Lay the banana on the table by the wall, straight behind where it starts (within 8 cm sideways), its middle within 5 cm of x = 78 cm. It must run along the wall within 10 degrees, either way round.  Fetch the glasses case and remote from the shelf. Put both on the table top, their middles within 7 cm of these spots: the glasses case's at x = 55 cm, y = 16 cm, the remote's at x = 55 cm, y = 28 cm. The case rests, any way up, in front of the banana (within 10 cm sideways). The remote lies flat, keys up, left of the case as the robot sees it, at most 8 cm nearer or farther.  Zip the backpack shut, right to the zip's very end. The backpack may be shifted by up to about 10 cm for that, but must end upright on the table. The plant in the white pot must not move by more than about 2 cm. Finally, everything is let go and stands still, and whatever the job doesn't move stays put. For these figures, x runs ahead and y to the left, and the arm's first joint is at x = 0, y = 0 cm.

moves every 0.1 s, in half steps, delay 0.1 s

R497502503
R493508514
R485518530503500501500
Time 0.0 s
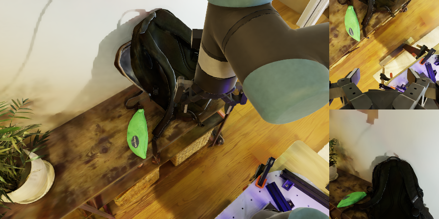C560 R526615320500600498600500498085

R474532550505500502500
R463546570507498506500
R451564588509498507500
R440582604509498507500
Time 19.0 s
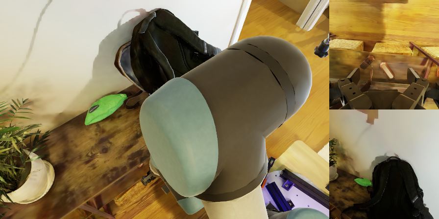C560 R497719312490599511427500432085

R519714570496466495500
R532734556496464495500
R544744538496464495500
R555744518496464495500
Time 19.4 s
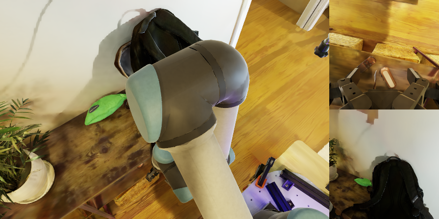C560 R498743321491599508437501422085

R562732498496466495500
R562708482497470497500
R556672474497474497500
R544628475497482499500
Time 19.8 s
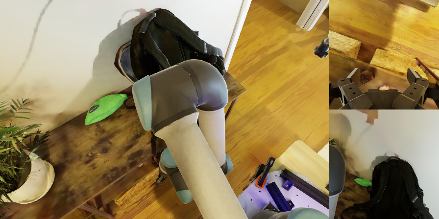C560 R505771322492600505449501414085

R529582481497488499500
R519546488498492501500
R510524493
R505510496
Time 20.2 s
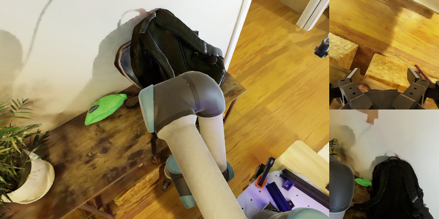C560 R509783320492600504454500411085

R501506497
hold
hold
R488506507502500504500
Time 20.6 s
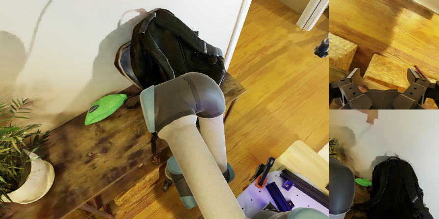C560 R509784320492600504455500411085

R456522530505498517500
R411542562511496537500
R363558593518490558500
R325564616526484576500
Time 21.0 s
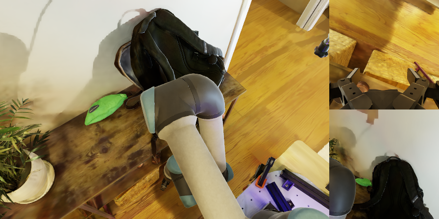C560 R504787323485599505455498410085

R308558625531478589500
R309542618535472594500
R327526600538470588500
R360510575536470578500
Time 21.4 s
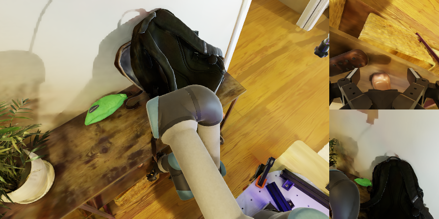C560 R482794337452587514464495407085

R399500549530476559500
R436496529521482539500
R465496515512490523500
R483498507507494510500
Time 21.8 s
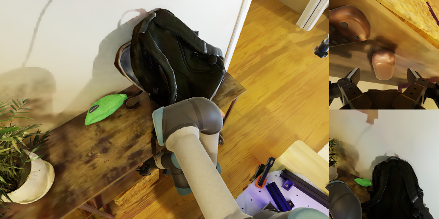C560 R469795345429569518475499403085

R493498503502498506500
hold
hold
hold
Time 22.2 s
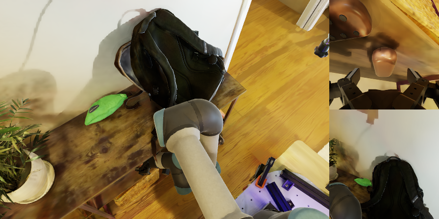C560 R467795345427566518477500403085

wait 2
R490506502
R480512504
R470518506500502500500
R464524507
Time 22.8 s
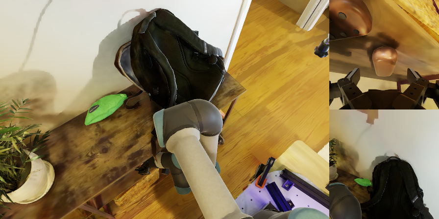C560 R466795346426565518476500403085

R469522504
R467524505
R467524505
R466526506
